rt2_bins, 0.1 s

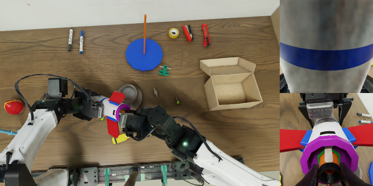R 207 12 190, 46 73 -50, 87 -24 44, 23. L 287 145 100, 28 -57 -77, -86 21 -46, 69. Camera 54 -25 835, 34 -2 -94, -7 -100 0

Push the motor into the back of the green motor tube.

0 131 130 132 129 127 130 255 128 128 128 128 128 128 181
